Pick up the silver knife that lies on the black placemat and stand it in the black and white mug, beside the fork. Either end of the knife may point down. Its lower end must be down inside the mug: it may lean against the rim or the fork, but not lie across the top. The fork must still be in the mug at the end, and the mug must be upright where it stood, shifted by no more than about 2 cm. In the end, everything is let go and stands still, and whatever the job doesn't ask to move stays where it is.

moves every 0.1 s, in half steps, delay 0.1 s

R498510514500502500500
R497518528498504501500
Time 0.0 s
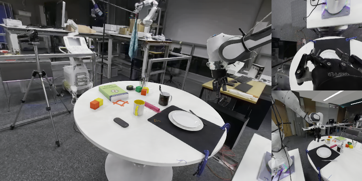C522 R637573447539592493429525434086e682463368

R493544566495510503500
R490566601494518507500
R487586631490524508500
R483600644487528509500
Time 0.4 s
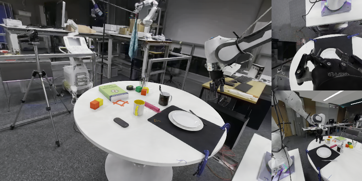C522 R637578454537592490425523438086e678464376

R480608650485530511500
R475610651484530512500
R474612648484530512500
R474612648484530512500
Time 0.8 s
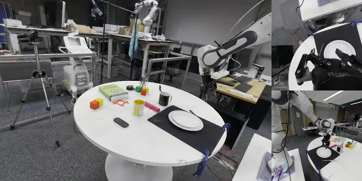C522 R636593473530593479415516449086e667471396

R475614644484530514500
R476616640484532514500
R479616627482530512500
R481614613482528512500
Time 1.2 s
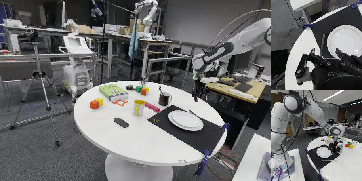C522 R634608490521593471408509462086e661484415

R481602588485520509500
R482590568488514507500
R483564543492508506500
R485540527495504505500
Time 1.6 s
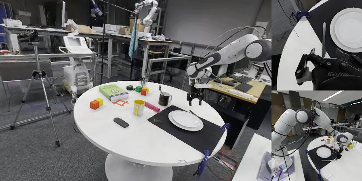C522 R633626504513592463403503474086e659504431

R488516515495502503500
R490498508
R491490504
R493490502
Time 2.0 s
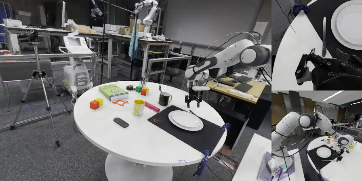C522 R632631507512592462403502475086e658510434

R494492500
R494494498
R496496499
hold
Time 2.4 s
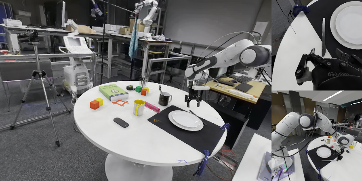C522 R631630507512591461403502475086e658510434

hold
hold
hold
hold
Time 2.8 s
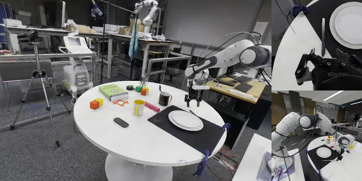C522 R631630507511591460403501476086e658511434

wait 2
R501512496
R504526493
R504540493500500500489
R504550493502500501489
R502544499504500501481
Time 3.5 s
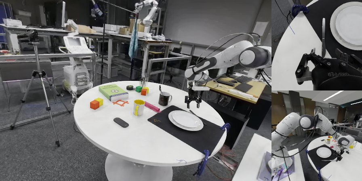C522 R631633505511591459403501475079e658512435

R499536502504500501489
R499522504503500503481
R498510508505500503491
R497506510506500502483
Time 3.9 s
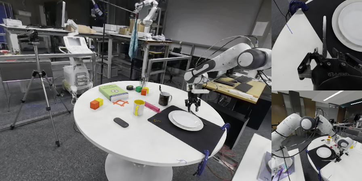C522 R632637504511590458403501475059e658514436

R497504510506500502492
R498504508506500502487
R498504508506500502495
R499504504504500501491
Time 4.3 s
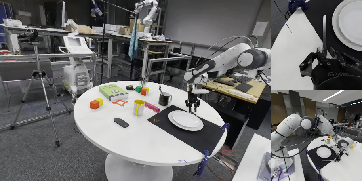C522 R632638505511591459403500475043e658514436

R500502500502500501495
R503502497500500500460
R503502495500500500464
R503502495500500500465
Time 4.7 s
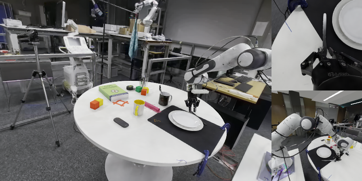C522 R631638506510591460403500475030e658514436

R501500496500500500474
R501498496500500500479
R501498496500500500479
R501498496500500500479
R501498496
hold
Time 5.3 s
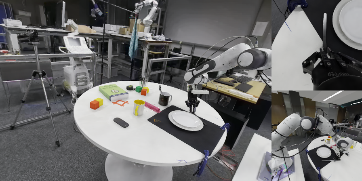C522 R631638506510591461403500475020e658514436

hold
hold
R500478500
R499460502
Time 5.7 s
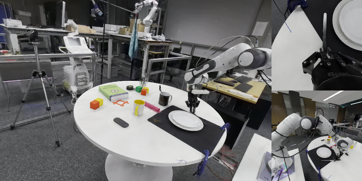C522 R632638505510591460403500475020e658513435

R498414508515506500490
R495372511527510499490
R487342517544516497490
R483326518553522495490
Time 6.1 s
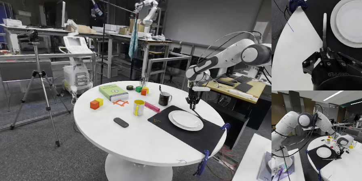C522 R630629509508594468403500477020e659506432

R476330523560526493490
R468342527562526493490
R457358538562528493490
R450368549561528495490
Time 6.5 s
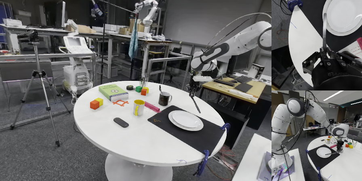C522 R624605515506600497401505489020e660488418

R438380564561528495490
R430386577561528495490
R419394588561526497490
R408400598559526497490
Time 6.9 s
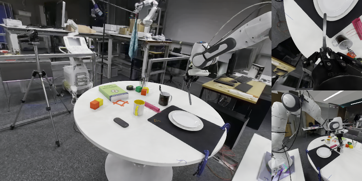C522 R613587524508596528400507503020e657481408

R398406612559526497490
R388412628559526497490
R382432637555522496490
R379450640553520495490
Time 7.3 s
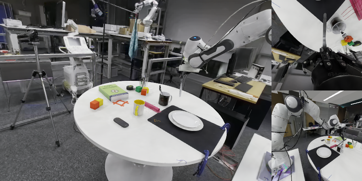C522 R600573535511585551401504516020e650483406

R390470630545518495490
R401482619539516494490
R423490596529512493490
R441490576521508491490
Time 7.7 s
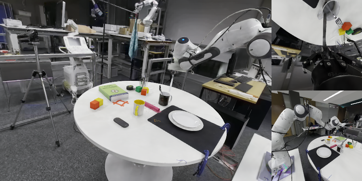C522 R586570549515575564403499523020e640495411

R460486551515506491490
R472482536512506493490
R481480526510506494490
R485482519507506496490
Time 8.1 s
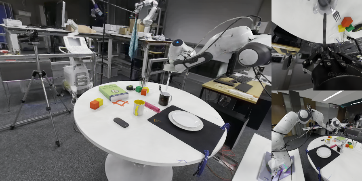C522 R582571555516572567403500524020e636503415

R488484515507506496490
R488486513507506496490
R484484514507504498490
R482480512507502498490
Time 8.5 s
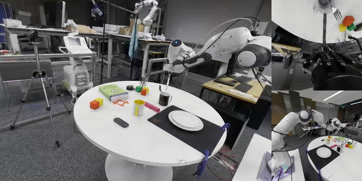C522 R582572556519572567403501526020e636504416

R483476508506500500490
R488478505
R494486500
R500494500
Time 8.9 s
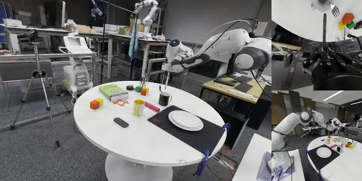C522 R580569557519569569404501526020e634507416

hold
R503502497
R503502497
R503502497
R503502497
R503502497
R503502497
R503502497
hold
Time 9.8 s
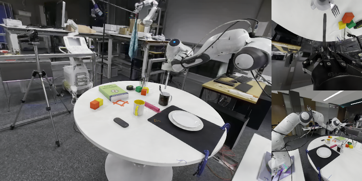C522 R580569557519569570404501526020e634507416

hold
hold
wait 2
R503506495
R509514490
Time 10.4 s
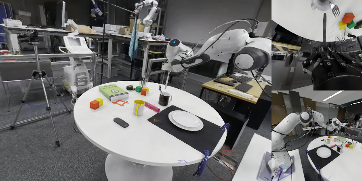C522 R580569557520569569404501526020e634506416

R505542481
R501564473
R495584466
R491592463
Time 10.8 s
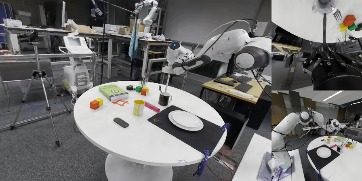C522 R581576555520570569404501527020e634506415

R488590466
R489588472
R490574481
R491562487
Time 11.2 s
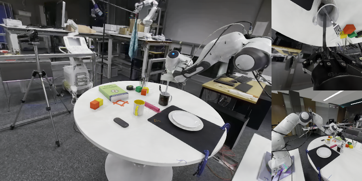C522 R580589548520571568404501527020e631507413

R491542496
R492528500
R492514506
R494506509
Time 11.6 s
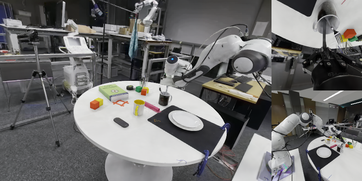C522 R580596546520571568404501527020e630508412

R493504511
R493504511
R491504510
R491504510
R492504508
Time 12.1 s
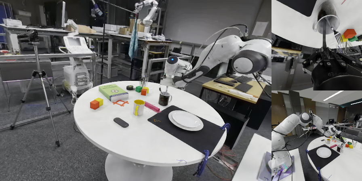C522 R580596546520570568404501527020e629509412

R494502509
R494500507
R494498507
R497496505
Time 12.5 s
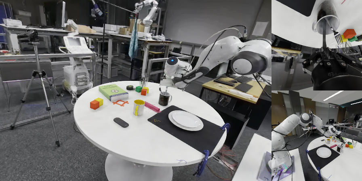C522 R580597546519570569403501526020e629510412

R497498503
hold
hold
hold
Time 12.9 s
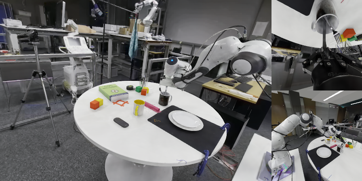C522 R579597547519569570403500526020e629510412

hold
hold
R502500501500500500514
R502502501500500500515
R502500501500500500529
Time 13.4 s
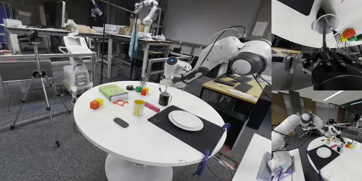C522 R579597547519569570403500526020e629510412

R502500501498500499523
R499490496498500499514
R498480491498500499505
R497448481498500499536
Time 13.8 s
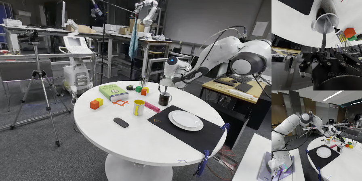C522 R579596547519569570403500526050e629510412

R497418470498500499536
R499386463497500497533
R504366453495500497524
R508386453493500494515
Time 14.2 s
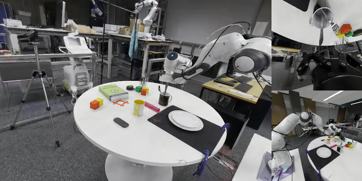C522 R576585547518568571404498526075e630506411

R514416456493500494506
R518458461491498494500
R519490468491498494500
R518506472491498494500
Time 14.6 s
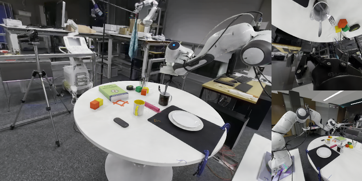C522 R575571545518567572404497527086e632499407

R517508473491498494500
R513506474493498494500
R512502476493498496500
R510500478495498497500
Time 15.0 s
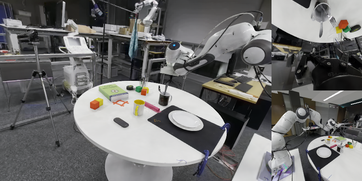C522 R576572544519568571404499527086e632498407

R508496484
R505496489
R503498495
hold
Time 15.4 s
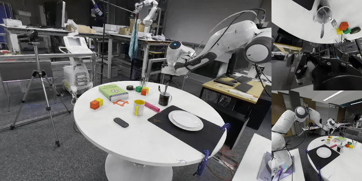C522 R578571541519569570404501526086e633496405

R499504502
R497504503
R495502505
R495500505
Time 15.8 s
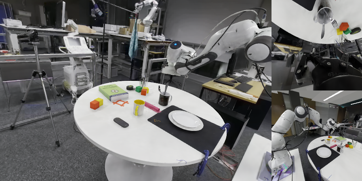C522 R578571541519569569403501526086e634496405

R495500505
R497500505
R497500505
R497500505
R497500505
R497500505
R497500505
R497500505
R497500505
R498502506
R498502506
R499504504
hold
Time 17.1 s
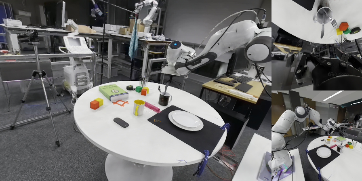C522 R578571541519569569403501526086e633496405

hold
hold
hold
hold
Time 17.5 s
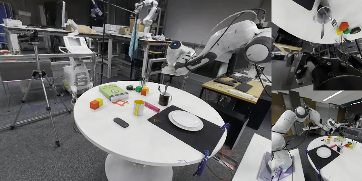C522 R578572541519569569403501526086e633496405

done
